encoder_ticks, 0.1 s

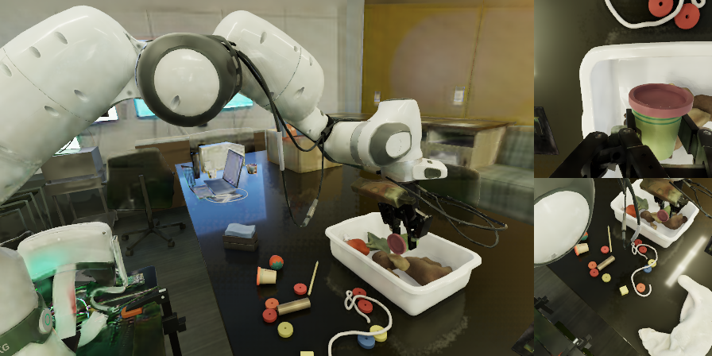R joints -6 56 8 -67 -14 128 7, 788 -25 181, 9 -8 -99, 3 100 -7, 43. Camera 261 -432 555, 36 88 -30, 92 -40 -7
1979,2683,2139,1281,1891,3507,2130,43

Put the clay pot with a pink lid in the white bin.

1983,2781,2143,1378,1890,3519,2102,3
